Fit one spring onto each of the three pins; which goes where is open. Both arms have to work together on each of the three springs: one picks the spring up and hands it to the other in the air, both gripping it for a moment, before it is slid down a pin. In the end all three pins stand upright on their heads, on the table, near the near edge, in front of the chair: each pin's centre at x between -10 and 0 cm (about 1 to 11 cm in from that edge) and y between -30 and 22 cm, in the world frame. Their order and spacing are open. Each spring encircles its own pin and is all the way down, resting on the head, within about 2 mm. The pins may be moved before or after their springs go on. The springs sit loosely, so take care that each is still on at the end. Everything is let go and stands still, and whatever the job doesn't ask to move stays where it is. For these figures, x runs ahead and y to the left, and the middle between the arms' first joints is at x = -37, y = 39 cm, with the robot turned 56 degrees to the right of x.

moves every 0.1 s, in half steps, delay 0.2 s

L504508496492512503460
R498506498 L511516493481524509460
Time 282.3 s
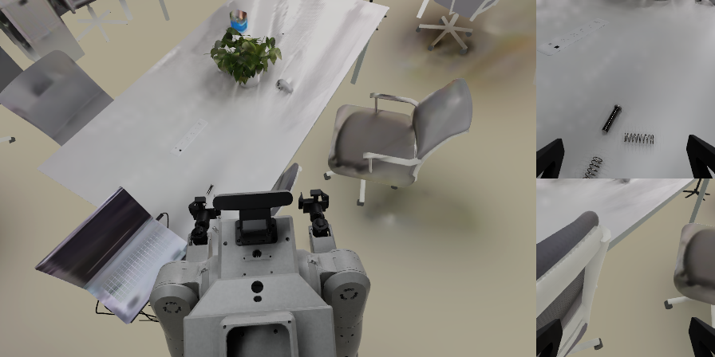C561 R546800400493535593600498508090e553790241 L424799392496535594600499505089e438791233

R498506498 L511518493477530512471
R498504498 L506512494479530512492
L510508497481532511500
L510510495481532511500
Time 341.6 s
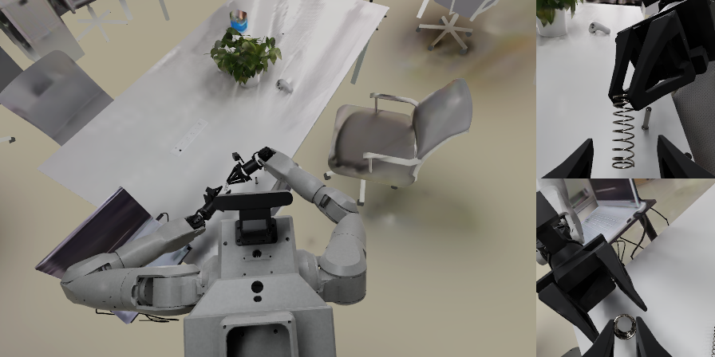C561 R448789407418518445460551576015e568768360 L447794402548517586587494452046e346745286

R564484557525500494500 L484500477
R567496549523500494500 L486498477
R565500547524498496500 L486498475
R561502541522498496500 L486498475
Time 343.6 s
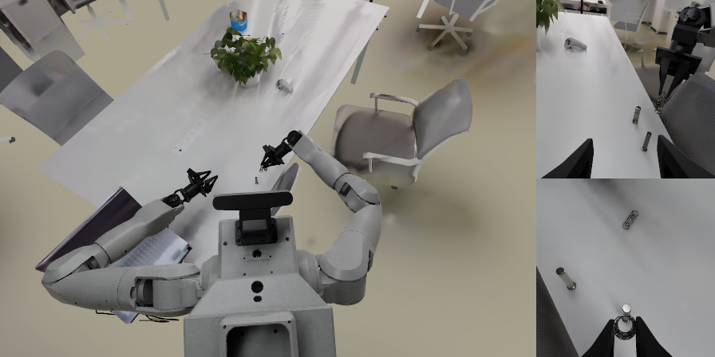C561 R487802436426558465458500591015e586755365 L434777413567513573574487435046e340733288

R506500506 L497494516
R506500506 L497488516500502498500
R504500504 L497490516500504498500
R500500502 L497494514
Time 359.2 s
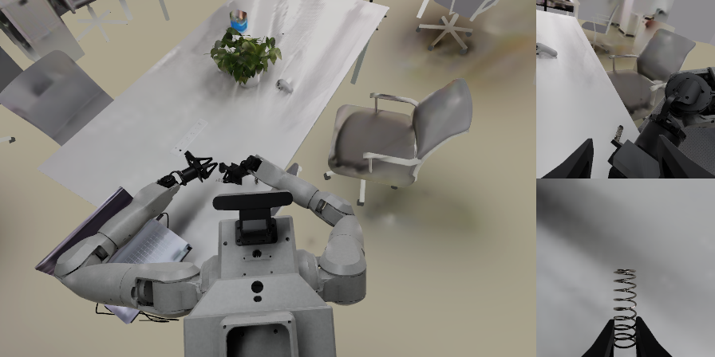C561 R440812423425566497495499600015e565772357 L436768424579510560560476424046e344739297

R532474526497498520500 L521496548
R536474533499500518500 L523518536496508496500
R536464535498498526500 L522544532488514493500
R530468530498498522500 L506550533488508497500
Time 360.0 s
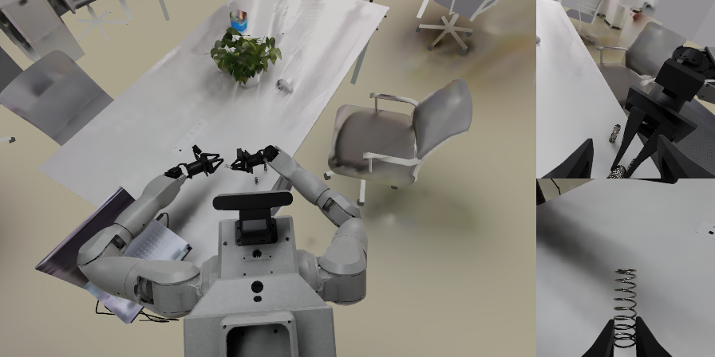C561 R450799434409540493491498600015e570771356 L441777435585512552552467421046e353748308

R515484515499500510500 L510522505494506498500e519522509
R509492509 L510512507e518520507
R506498502 L512512505
R504500500 L516520497
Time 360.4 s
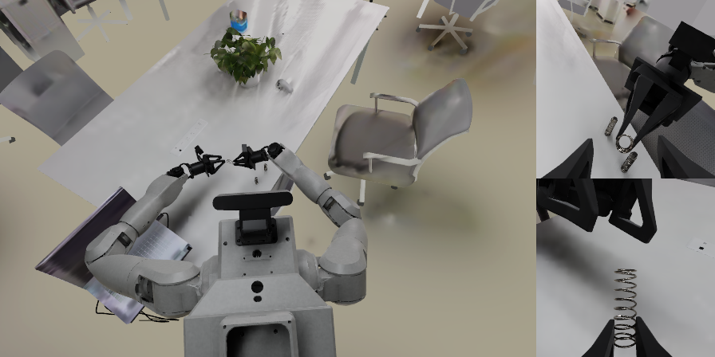C561 R452795437406533492490497599015e570771356 L442782436587512548549462421046e356752311

R504500502 L514518497
R504498502 L514514501
R504498502 L508510501
R504500502 L506508500
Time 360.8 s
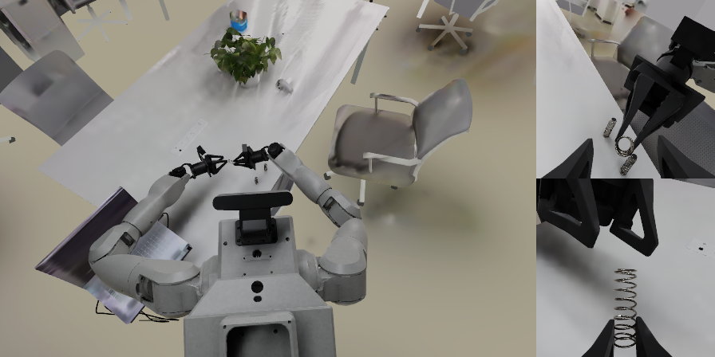C561 R452795437406533492490497600015e571771356 L444784436587512547548462421046e357754312

L506508500
L504506500
L504506500
L502504500
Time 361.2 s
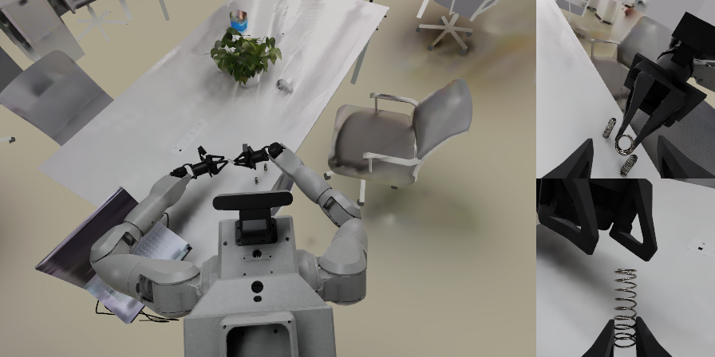C561 R453795437406532492491497600015e571771356 L445785436587512547548462421046e358755312

L502504500
L502504500
L502504500
hold
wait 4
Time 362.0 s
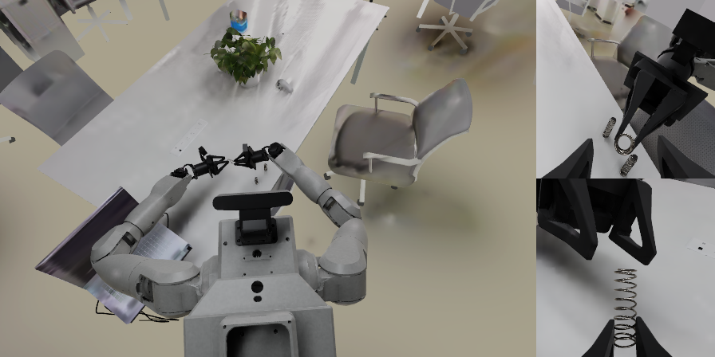C561 R453795437406532492491497600015e571771356 L446786436587512547548462421046e358755312

L508504503
L514508505
L518510505
L516506503
L512506503
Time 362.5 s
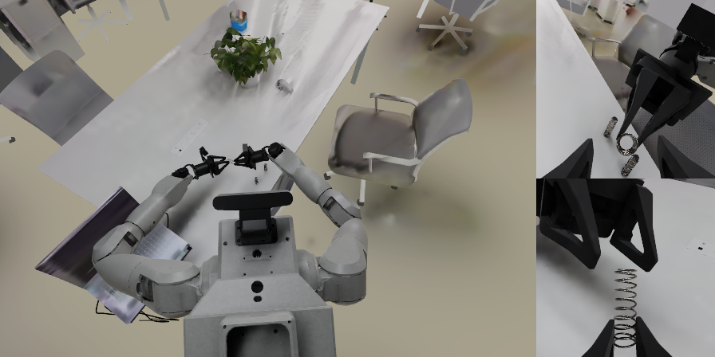C561 R453795437406532492491497600015e571771356 L446787437587512548548462421046e359756313

L508506503
L510508503
L508506503
L506502502
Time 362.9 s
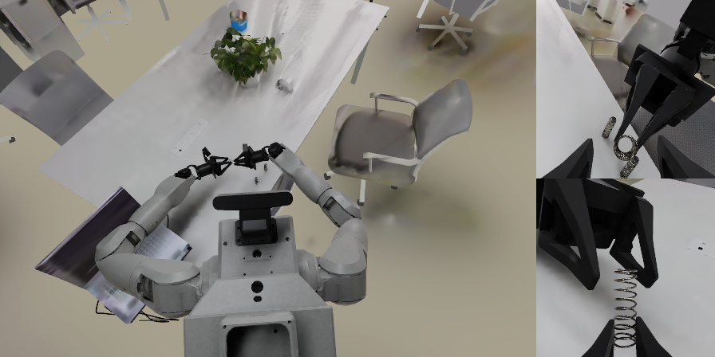C561 R453795437406532492491497600015e571771356 L449789437587512547548462421046e361757314

hold
hold
hold
hold
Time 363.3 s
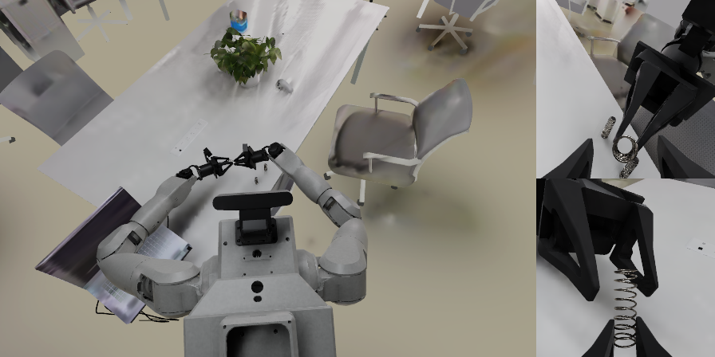C561 R453795437406532492491497600015e571771356 L450790437587512547548462421046e361758314

hold
L500500500500500500463
L500500500500500500463
L500500500500500500477
L500500500500500500495
L500500500500500500495
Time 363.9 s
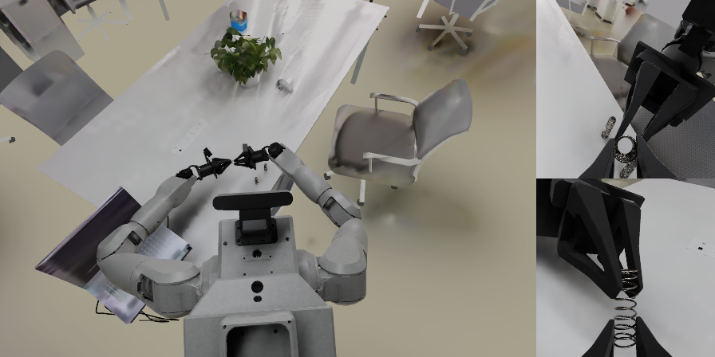C561 R453795437406532492491497600015e571771356 L450790437587512547548462421015e361758314

L500500500500500500495
L500500500500500500504
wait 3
R500500500500500500533
R500498500500500500533
R500498500500500500522
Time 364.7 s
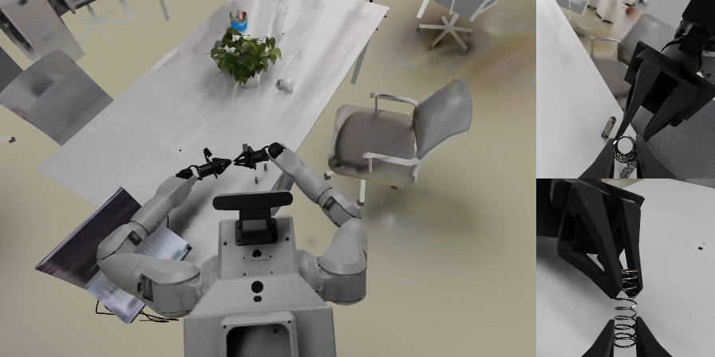C561 R453795437406532492491497600020e571771356 L450790437587512547548462421015e361758314

hold
hold
hold
hold
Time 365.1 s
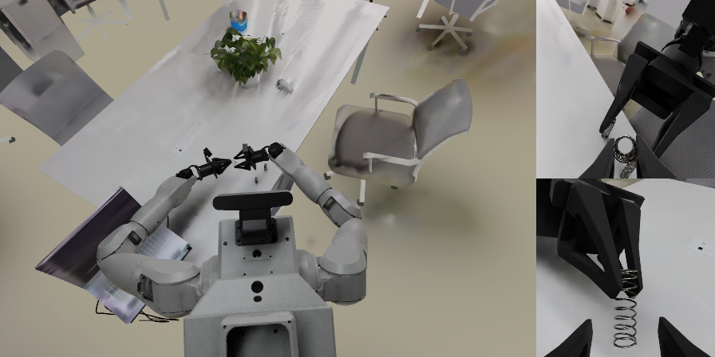C561 R453795437406532492491497600046e571771356 L450790437587512547548462421015e361757314

R510496501 L489482483501502508500
R518494501 L479464464503504516500
R524494504 L490466441504506524500
R520496503 L499480436504504528500
R518498505 L515492431502506526500
R518500501 L525500430502506524500
